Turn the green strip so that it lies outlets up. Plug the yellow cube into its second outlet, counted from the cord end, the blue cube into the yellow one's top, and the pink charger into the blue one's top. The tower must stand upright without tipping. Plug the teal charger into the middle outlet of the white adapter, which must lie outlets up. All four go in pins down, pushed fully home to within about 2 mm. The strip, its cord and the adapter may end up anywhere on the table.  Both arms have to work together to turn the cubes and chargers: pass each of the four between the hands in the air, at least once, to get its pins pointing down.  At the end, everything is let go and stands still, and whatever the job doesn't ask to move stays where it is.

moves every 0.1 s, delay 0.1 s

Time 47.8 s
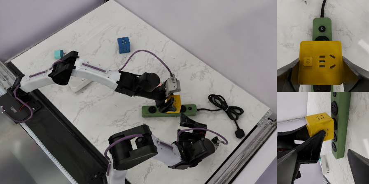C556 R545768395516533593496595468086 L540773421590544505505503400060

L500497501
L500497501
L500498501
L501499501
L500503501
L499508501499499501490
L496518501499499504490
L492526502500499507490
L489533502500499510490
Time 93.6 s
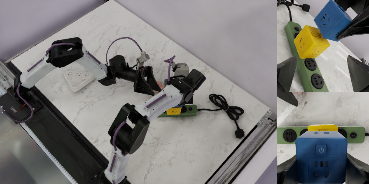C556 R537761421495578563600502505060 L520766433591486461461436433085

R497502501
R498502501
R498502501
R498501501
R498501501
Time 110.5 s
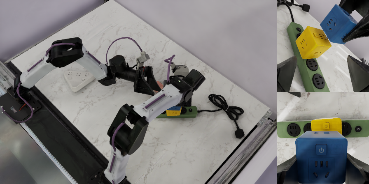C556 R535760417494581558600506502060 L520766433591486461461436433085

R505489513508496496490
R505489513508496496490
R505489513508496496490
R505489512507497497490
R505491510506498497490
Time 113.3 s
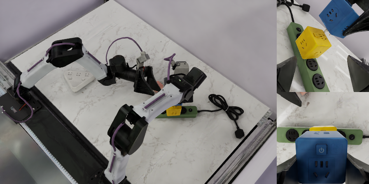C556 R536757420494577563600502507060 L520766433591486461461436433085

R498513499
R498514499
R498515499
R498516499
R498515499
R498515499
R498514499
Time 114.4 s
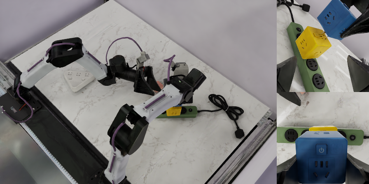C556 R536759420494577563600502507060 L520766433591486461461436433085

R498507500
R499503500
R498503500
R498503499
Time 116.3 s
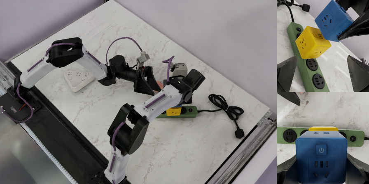C556 R536760420494578563600501509060 L520766433591486461461436433085

R503483504503500498490
R503484504503500498490
R503485503502500499490
R503485502501500499490
R503486501
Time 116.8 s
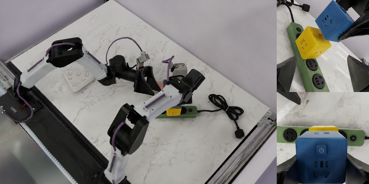C556 R536760420494578562600501509060 L520766433591486461461436433085

R504486501500500499490
R504486503
R505486504501500499490
R505486504
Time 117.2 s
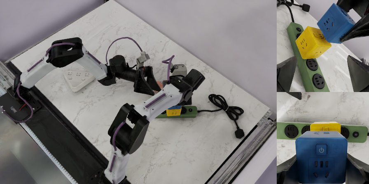C556 R535761418493580559600502509060 L520766433591486461461436433085

R506486504
R506486504502500499490
R506486504
R506486504
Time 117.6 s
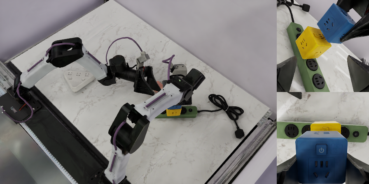C556 R535761418493581558600503509060 L520766433591486461461436433085

R506486504
R505487504503500498490
R505490504503500498490
R503494502
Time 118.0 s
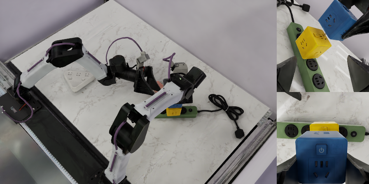C556 R536759419493581558600502509060 L520766433591486461461436433085

R502496502
R501497502
R501497502
R501498501
R500498501
R500498502
R500498502
R500498502
R500498501
R500498501
R500498501
R500498502
R500499501
hold
R501499501
R501500500
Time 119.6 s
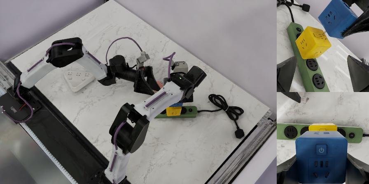C556 R536758420494580559600501509060 L520766433591486461462436433085

R502501499501499500490
R502502498
R503503497
R502505497
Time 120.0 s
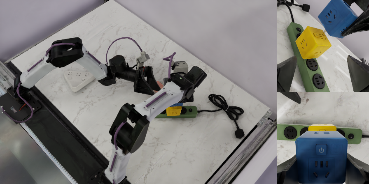C556 R537758420494579560599501510060 L520766433591486461461436433085

R501507497500500500490
R500509497
R499511496
R498512495
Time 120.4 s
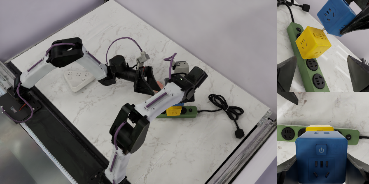C556 R538758420494579562599499510060 L520766433591486461462436433085

R497511495
R497511495
R497510495
R497509495
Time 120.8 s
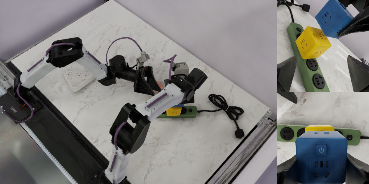C556 R538760420494579561599499510060 L520766433591486461461436433085

R497508495
R497507495
R497505495
R497505495
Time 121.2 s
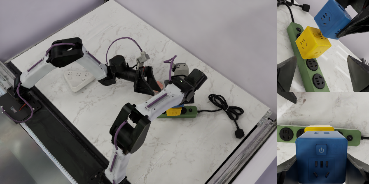C556 R538760420494579562599499510060 L520766433591486461462436433085

R496505495
R496505495
R497505495
R497505495498500502490
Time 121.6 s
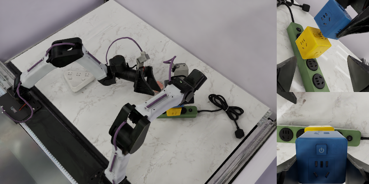C556 R538760420495578562599499510060 L520766433591486461462436433085

R497505495497500502490
R497505496497500502490
R497505496497500502490
R497505496497500502490
R497505496498500502490
R498504496
R498504497
R498504497
R498504497
R498504497
R499504497
R499504498
R499504498
R499504498
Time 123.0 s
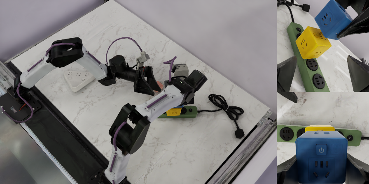C556 R538761420494578563599499511060 L520766433591486461462436433085

R499503498
R499503498
R499503498
R499503498
R499503498
R499501499
R499498499500499501490
R500492500501499500490
R501487502502499499490
R503483503503499498490
R504479506505499497490
R507477510507499496490
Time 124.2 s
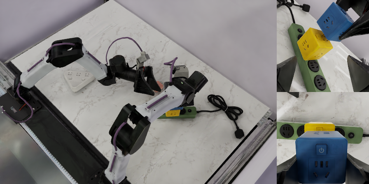C556 R537761417492579560599502511060 L520766433591486461462436433085

R508477513508499495490
R509477513508499495490
R509478514508499495490
R508478513507499495490
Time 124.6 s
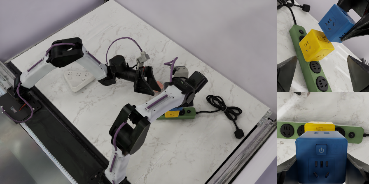C556 R536761416491580559599503511060 L520766433591486461462436433085

R508480513507499495490
R507482513507499495490
R507484513507499495490
R507485513507500495490
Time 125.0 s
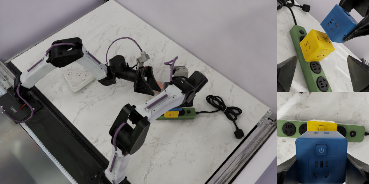C556 R536760416490581558599504511060 L520766433591486461462436433085

R507486513506500495490
R506487512506500495490
R506487511505500496490
R506488510505500496490
R505489510504501496490
R505489510504501496490
R505489510504501496490
R505489510504501496490
R505489510504501496490
R505489511505501496490
R505490510504500496490
R505490509504500496490
R505490509504500496490
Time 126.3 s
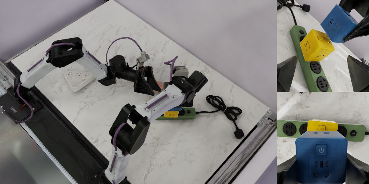C556 R535760416490581558599505510060 L520766433591486461462436433085

R505490508504500496490
R506491507504500496490
R505493505504500497490
R503495503503500498490
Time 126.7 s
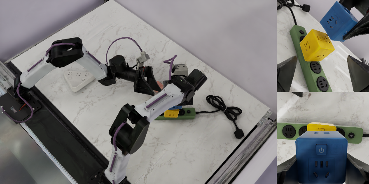C556 R536759417492580559599503510060 L520766433591486461462436433085

R502496502
R500497500
R499497499
R499497499
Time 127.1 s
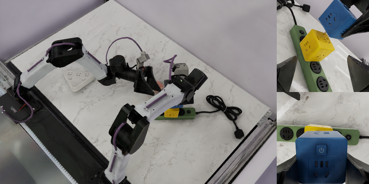C556 R537759418493579560599501510060 L520766433591486461462436433085

R499498499
hold
hold
hold
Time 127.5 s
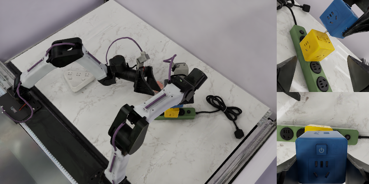C556 R537758418493579561599500510060 L520766433591486461462436433085

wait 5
R498501499
R499501499500502500490
R499501499500504500490
R497502498500506499490
R497502496499507499490
R498502497499505498490
R499502498499504498490
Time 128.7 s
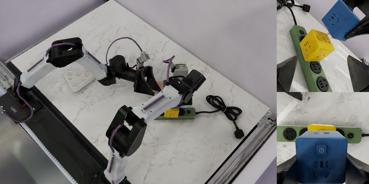C556 R535758417495578562600502506060 L520766433591486461462436433085

R497504498498503497490
R498505498498502498490
R499504499498502497490
R502503501498501497490
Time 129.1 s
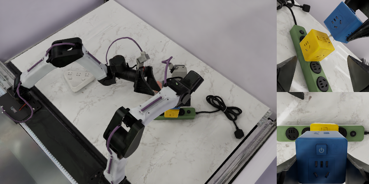C556 R534758416496578562600503504060 L520766433591486461462436433085

R502504500498501497490
R502504500498501497490
R502504500498501497490
R502503500498501498490
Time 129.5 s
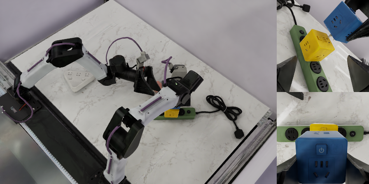C556 R534758416497578562600502503060 L520766433591486461462436433085

R502501500
hold
hold
hold
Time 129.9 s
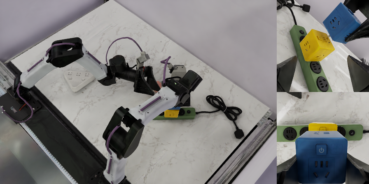C556 R534759416498579561600500503060 L520766433591486461462436433085

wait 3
R501500502
R501501502500501500490
R501501502
R501503503
R500504502
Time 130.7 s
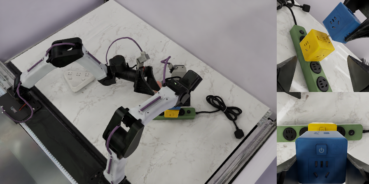C556 R534759416499579561600500502060 L520766433591486461462436433085

R501506502
R501508501
R500509499
R499512498
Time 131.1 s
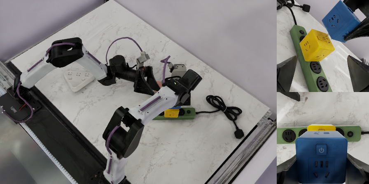C556 R535758417500578562600499502060 L520766433591486461462436433085

R498512498
R498511498
R499509498
R499508498
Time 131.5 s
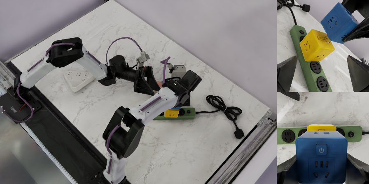C556 R535760417500579562600499502060 L520766433591486461462436433085

R498508498
R498507498
R498507498
R498506498
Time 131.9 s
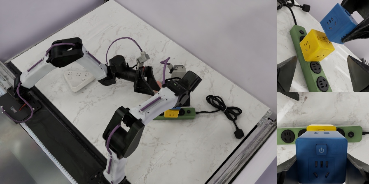C556 R535760417500579562600499501060 L520766433591486461462436433085

R499504499
R500502500
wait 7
R501503501
R501504501
R501508501
R500511500
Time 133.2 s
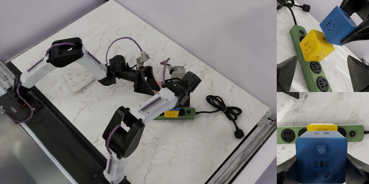C556 R534761417499579561600500501060 L520766433591486461462436433085

R499515497499501502490
R497517495497501503490
R497516494496501504490
R496517492495501504490
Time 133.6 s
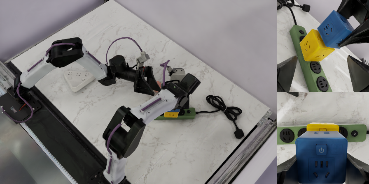C556 R534764417499579561600500501060 L520766433591486461462436433085

R494518491494501505490
R493520489493501505490
R492521488492501506490
R492523487492501506490
R491524486491501507490
R490526485490501507490
R490527484490501508490
R489528483489501508490
R489529483489501508490
R489529483489501508490
R489528483489501508490
R489527484490501508490
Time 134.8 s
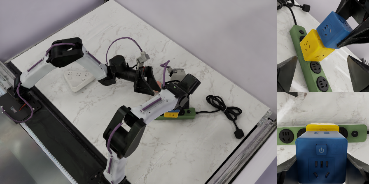C556 R534765417499580561600500501060 L520766433591486461462436433085

R492519489493501506490
R495513494497500504490
R499506498500500501490
R501499502502500500490
hold
R501499501
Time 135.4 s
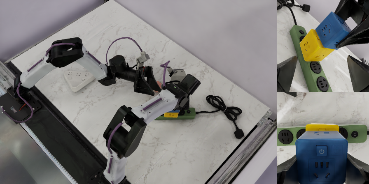C556 R535765417499579561600500501060 L520766433591486461462436433085

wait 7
R500499502
R499499502
R499499502
hold
hold
hold
hold
hold
R500499501501500500524 L495501505502497503500
R500498500500500500524 L490502510504493505500
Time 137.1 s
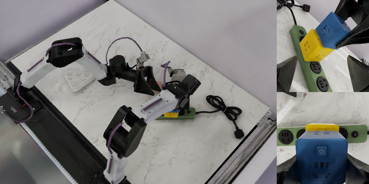C556 R535765417499579561600501501060 L520766433591487461462436433085

R500498499500500500523 L472495517507489510500
R501494499 L459480523509485511500
R501491498 L443461530513482512500
R500490496499500499500 L436451537516480512500
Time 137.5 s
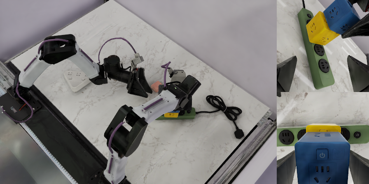C556 R534767417498579561600502501083 L510769434594501467476434429085

R498486491499499500500 L431458542518479516500
R496481486498499501500 L429471542519479521500
R496468480 L429487539518481526500
R499455475499500499500 L427500537517482531500
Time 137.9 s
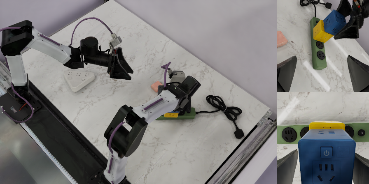C556 R532767415495581559600506501083 L489747444598511487495445416085

R503436476499503496500 L426507536516484534500
R503423479498505494500 L424511535516485536500
R503416492496512491500 L423505535516487537500
R503418500493519490500 L421495534516488536500
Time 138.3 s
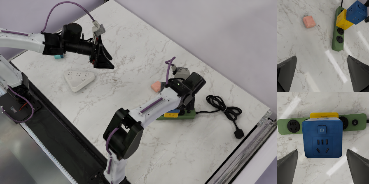C556 R535754412497581559600506497083 L469740454594534506520460410085

R498428520495528488500 L418490533516490536500
R494441539497533486500 L414490532515492538500
R485474548501537488487 L420494528513494536500
R482495551505540488487 L428497523511496534500
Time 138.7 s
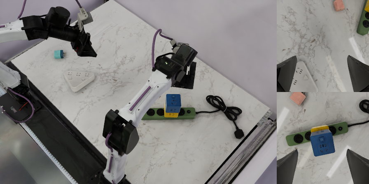C556 R532731423517579559598494479081 L449731464581554523538482409085

R482519543511541488490 L447502515507498526500
R486531542517541486500 L464501510504499518500
R490542536522539486500 L480503506502500511500
R492534534529536484500 L489504504501500507500
